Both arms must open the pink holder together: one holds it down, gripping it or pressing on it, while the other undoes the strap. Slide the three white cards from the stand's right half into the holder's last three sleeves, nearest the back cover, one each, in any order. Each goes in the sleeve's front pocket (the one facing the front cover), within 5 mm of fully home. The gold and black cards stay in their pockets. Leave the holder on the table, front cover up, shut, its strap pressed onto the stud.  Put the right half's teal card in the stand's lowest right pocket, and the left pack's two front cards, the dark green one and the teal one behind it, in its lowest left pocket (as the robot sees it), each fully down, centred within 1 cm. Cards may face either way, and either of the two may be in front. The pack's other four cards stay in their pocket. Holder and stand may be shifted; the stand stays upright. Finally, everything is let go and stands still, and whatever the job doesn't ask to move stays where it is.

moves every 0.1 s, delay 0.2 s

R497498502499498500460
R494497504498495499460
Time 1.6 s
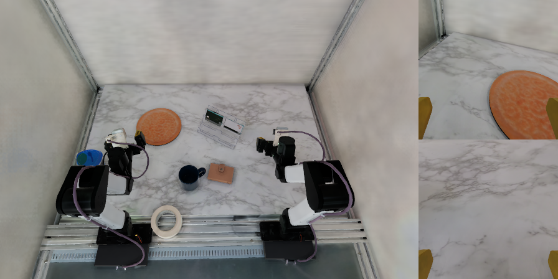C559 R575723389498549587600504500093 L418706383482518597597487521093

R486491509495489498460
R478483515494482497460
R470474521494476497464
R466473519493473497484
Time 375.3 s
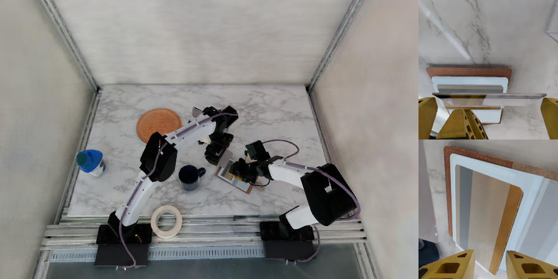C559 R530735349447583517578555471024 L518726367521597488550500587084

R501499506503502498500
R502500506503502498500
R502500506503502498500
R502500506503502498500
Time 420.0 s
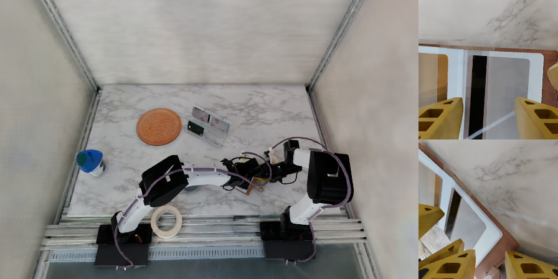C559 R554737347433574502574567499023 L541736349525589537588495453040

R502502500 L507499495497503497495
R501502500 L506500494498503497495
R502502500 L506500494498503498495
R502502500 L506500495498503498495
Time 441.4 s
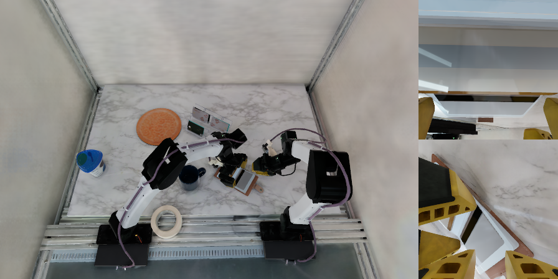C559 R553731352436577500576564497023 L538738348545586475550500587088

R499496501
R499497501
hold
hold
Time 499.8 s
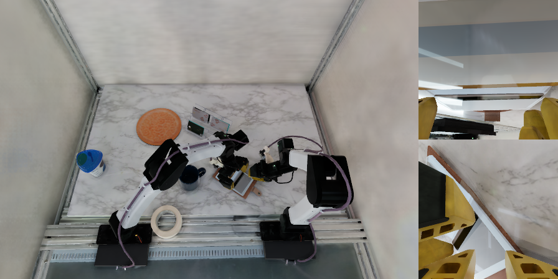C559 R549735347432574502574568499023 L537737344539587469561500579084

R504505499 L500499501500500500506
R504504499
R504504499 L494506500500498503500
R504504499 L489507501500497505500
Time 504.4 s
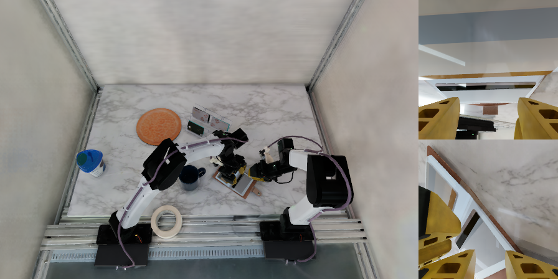C559 R549735347432574502574568499023 L536736345541586470562498579046

R504504500 L499503499
R504504499 L499503499
R504504499 L499504499
R504504499 L499503499
R504504499 L499503499
R504504499 L499503499
R504504499 L499503499
R504504499 L500503500
R504504499 L500503500
R504504499 L500503500
R504504499 L500503500
R504504499 L500502500
R504504499
R504504499
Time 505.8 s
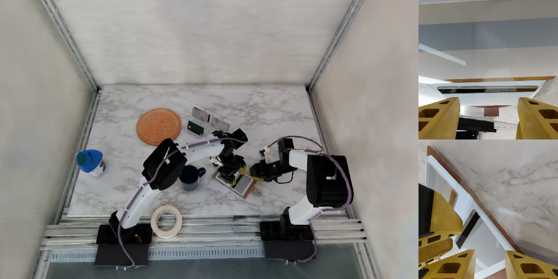C559 R549735347432574502574568499023 L536736345541586469562499579046

R504504499
R504504499
R504504499 L500501500
R504504499 L500502500
R504504499 L500503499
R504504499 L499504499
R504504499 L499505498501500500500
R504504499 L499504498
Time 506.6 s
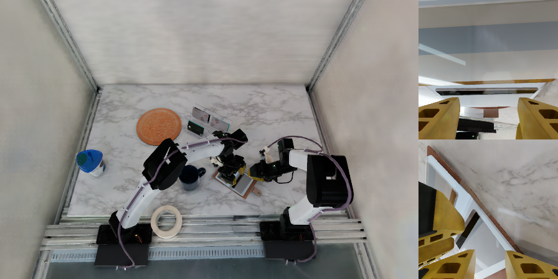C559 R549735347432574502574568499023 L536737345541586470562498579046

R504504499 L500503498
R504504499 L500501497
R504504499 L501502496
R504504499 L502502495
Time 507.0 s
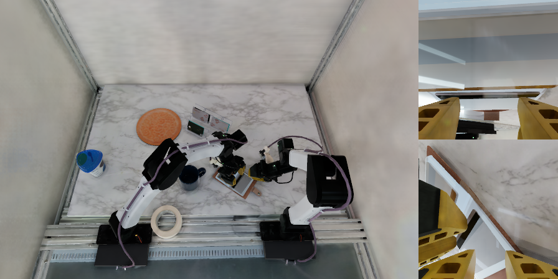C559 R549735347432574502574568499023 L536737345541586470562498579046

R504504499 L502501496
R504504499 L503502496
R504504499 L503502496
R504504499 L503501496
R504504499 L503501496
R504504499 L503502496
R504504499 L503502496
R504504499 L503501496
R504504499 L503501496
R504504499 L502502497
R504504499 L501502498
R504504499 L498502499
R504504499 L497502501
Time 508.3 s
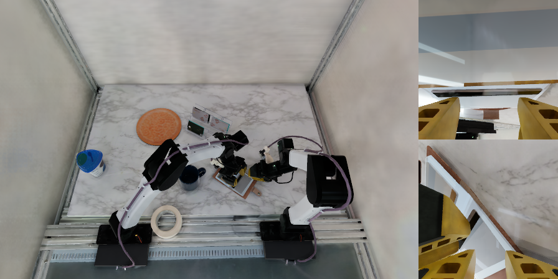C559 R549735347432574502574568499023 L538737343542586470562498579046

R504504499 L497502500
R504504499 L498502500
R504504499 L498502500
R504504499 L496497501
R504504499 L494492503
R504504499 L493491504
R504504500 L491489506
R504504499 L490490507
R504504499 L490490506
R504504499 L490490505
R504504499 L490490505
R504504499 L491490505
R504504499 L491490505
R504504499 L491490505
R504504499 L491490504
R504504499 L493490504
R504504499 L496490502
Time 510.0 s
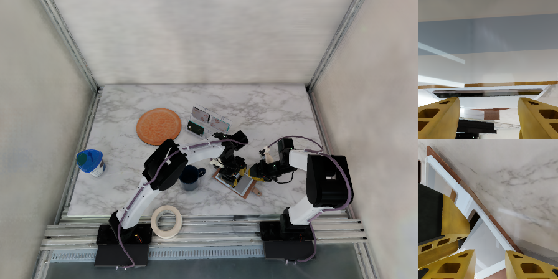C559 R549735347432574502574568499023 L536737344541586469562499579046

R504504499 L501490501
R504504499 L505490499
R504504499 L507491500501500497500
R504504499 L506494500
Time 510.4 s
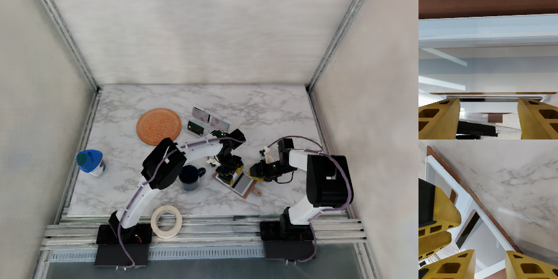C559 R549735347432574502574568499023 L534737345539587469562500579046

R504504499 L505497500
R504504499 L505498500
R504504499 L504498501
R504504499 L504498501
R504504499 L504498501
R504504499 L504498501
R504504499 L504498501
R504504499 L504499502
R504504499 L504499502
R504504499 L503499502
R504504499 L503498501
R504504499 L503499501
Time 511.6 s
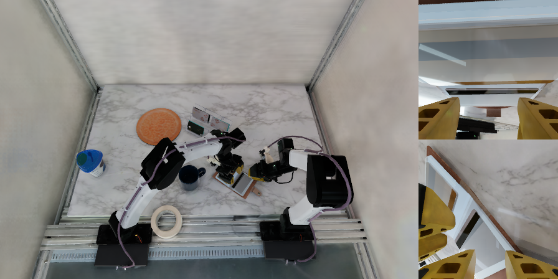C559 R549735347432574502574568499023 L534735345540587470561499579046

R504504499 L502499500
R504504499
R504504499
R504504499
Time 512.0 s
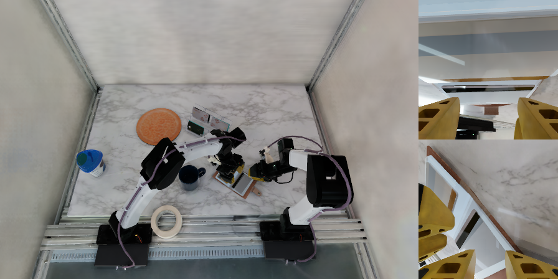C559 R549735347432574502574568499023 L535735346541586470561498579046

R504504499 L500503500
R504504499 L500505500
R504504499 L500506500
R504504499 L499508499
R504504499 L499510499
R504504499 L498512498
R504504499 L497513498
R504504499 L496514497
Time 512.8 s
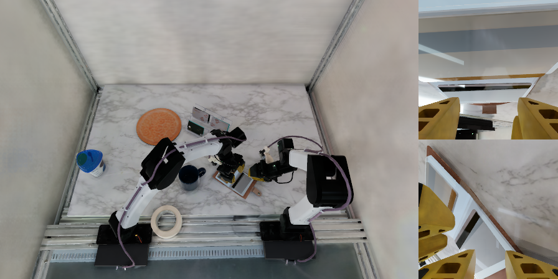C559 R549735347432574502574568499023 L536735346542586471561497579046

R504504499 L495514496498500503500
R504504499 L494514496498500503500
R504504499 L494515496497500503500
R504504499 L494514496497500503500
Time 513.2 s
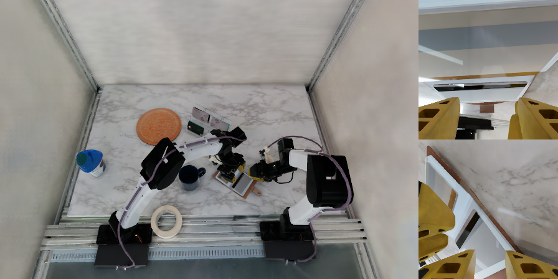C559 R549735347432574502574568499023 L536735347543586472561495579046

R504504499 L494514495497500503500
R504504499 L494514495498500503500
R504504499 L495513496498500503500
R504504499 L497510498
R504504499 L498507499
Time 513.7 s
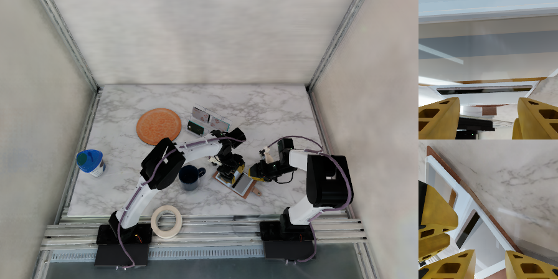C559 R549735347432574502574568499023 L535736345542586470561497579046

R504504499 L499504500
R504504499 L499502500
R504504499 L499502500
R504504499 L500502500
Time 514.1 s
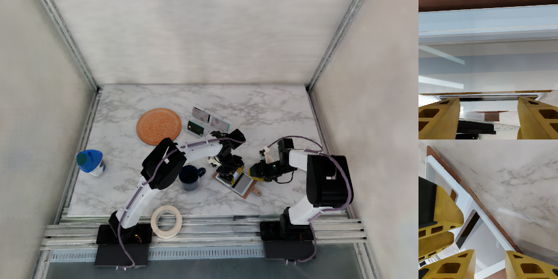C559 R549735347432574502574568499023 L535738345541586470561498579046

R504504499
R504504499
R504504499
R504504499
R504504499 L501501499
R504504499 L502501498
R504504499 L502501498
R504504499 L503501498
R504504499 L504501497
R504504499 L505501496
R504504499 L505501495
R504504499 L506501495
R504504499 L506501495
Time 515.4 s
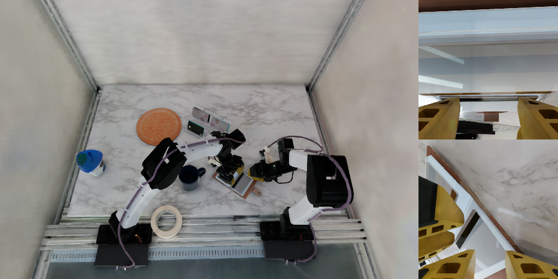C559 R549735347432574502574568499023 L535738345541586470561499580046

R504504499 L506501495
R504504499 L506501495
R504504499 L506501495
R504504499 L506501496
R504504499 L505501496
R504504499 L505501496
R504504499 L505501496
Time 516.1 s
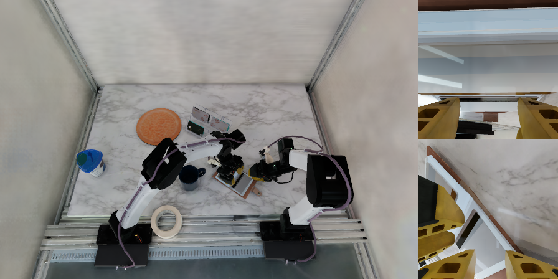C559 R549735347432574502574568499023 L535738345541586470560499580046

R504504499 L505501496501502500517
R504504499 L505501496501502500517
R504504499 L505501495500502500509
R504504499 L502502492
R504504499 L502502492
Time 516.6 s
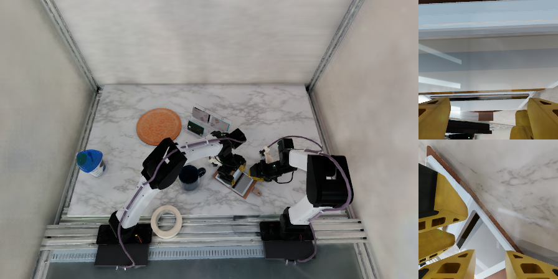C559 R549735347432574502574568499023 L536737346543586472560497580062

R504504499 L502502492
R504504499 L502501492
R504504499 L502502492
R504504499 L502501492
R504504499 L502502492
R504504499 L502502492
R504504499 L502502492
R504504499 L502501492
R504504499 L502502492
R504504499 L502501491499502501480
R504504499 L503501491499502501480
R504504499 L504501493500502501490
R504504499 L506501495
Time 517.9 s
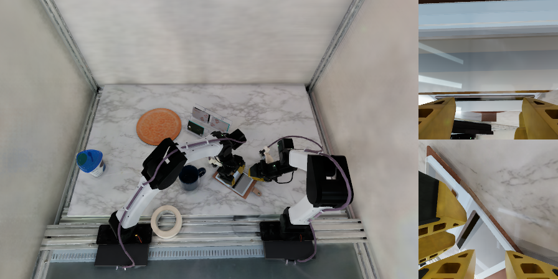C559 R549735347432574502574568499023 L535738345541586470560500580043

R504504499 L506501495
R504504499 L506501495
R504504499 L506501496
R504504499 L503501498
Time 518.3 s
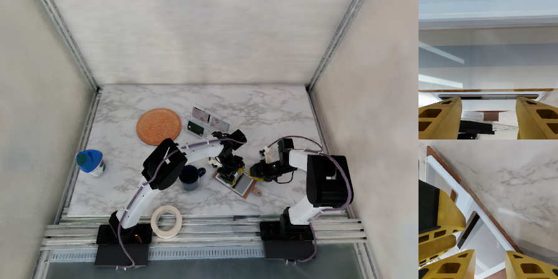C559 R549735347432574502574568499023 L536737344541586470560499580043

R504504499
R504504499
R504504499
R504504499
R504504500
R504504499
R504499499 L500497502
R505494498 L498494503
R505488499 L497491505
R506483498 L496488506
R505482498 L494488507
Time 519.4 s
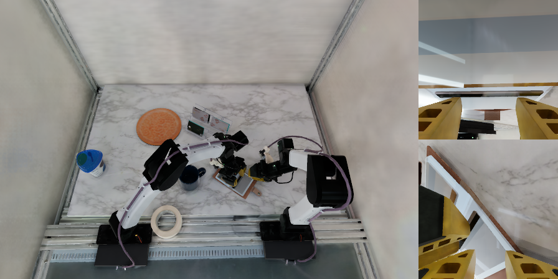C559 R549735347432574502574568498023 L537737343541586469561499579043

R503479501 L491489508
R501480504503499501500 L491489508
R500481506503499502500 L492489506
R500483506504499502500 L492489505
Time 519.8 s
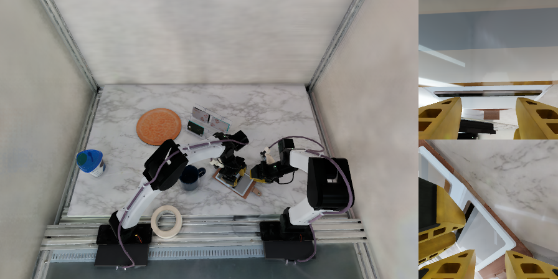C559 R551734345436577500576564496023 L537737344541586469561499579043

R500483507504499502500 L492489505
R500484508505499502500 L492489505
R500484508505499502500 L492489505
R499486507505499502500 L493489505
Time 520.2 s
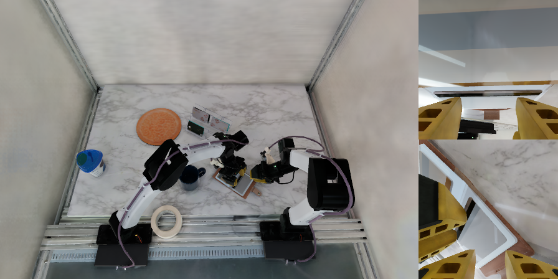C559 R551734345436577499576564496023 L537737344541586469562499579043

R499490504503499502500 L494489505
R498495500 L498489505
R498497500 L501489504
R497498500 L504489503502500497500
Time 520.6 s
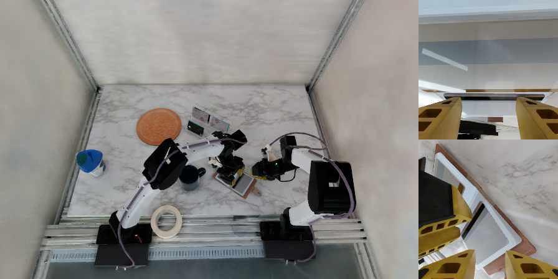C559 R551731347436577502577564499023 L535738344539586468562501579043

R498498501 L504489502502500497500
R498499501 L504490502502499497500
L504491502
L503495502
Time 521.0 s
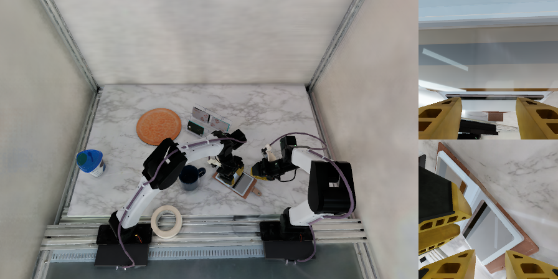C559 R551730346434576501576566499023 L535736344539586468562501579043

L502501501
L501504500
L501504500
L501504500
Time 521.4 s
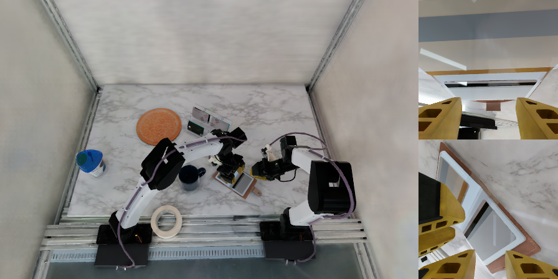C559 R551730346434575501575566499023 L535734345541586469562499579043

L501504500
L500504499
L499504498
L498504498
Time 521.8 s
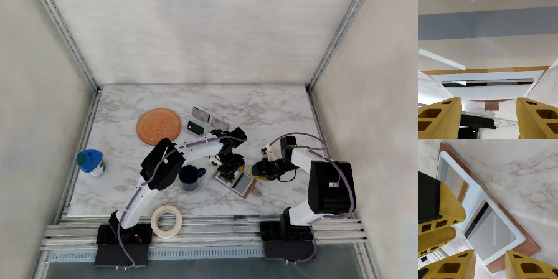C559 R551730346434575501575566499023 L535734345541586470562498579043

L498504498
L498504498
L499503499
L499503499
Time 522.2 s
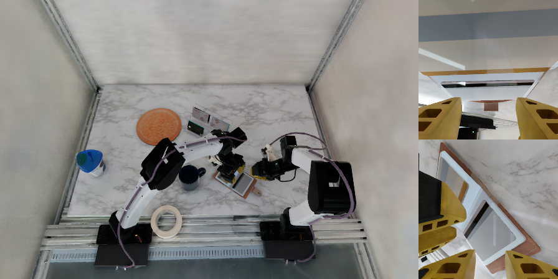C559 R551730347434575501575566499023 L535734345541586470561498579043

L499503499
R502499495499503500526 L499502499
R503498492499505500526 L499502499
R503498488499506500514
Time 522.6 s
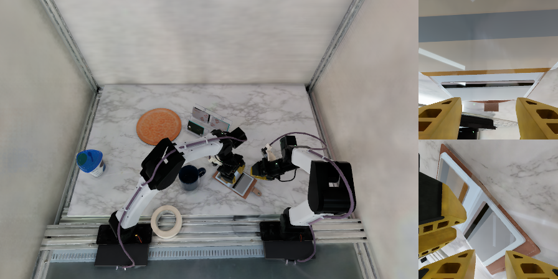C559 R551730347434575502575566500035 L535734345541586470561498579043

R503502487497505500500
R502504487496505500500
R503504487496505500500
R503504485497506500500
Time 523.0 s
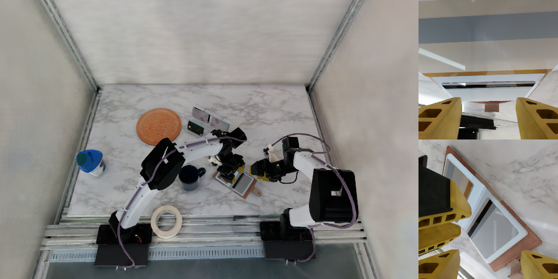C559 R551728346434575506575566498048 L535734345541586470561498579043

R504503485497506500500
R502504488497504500500
R502505491496503500500
R501506492496502500500
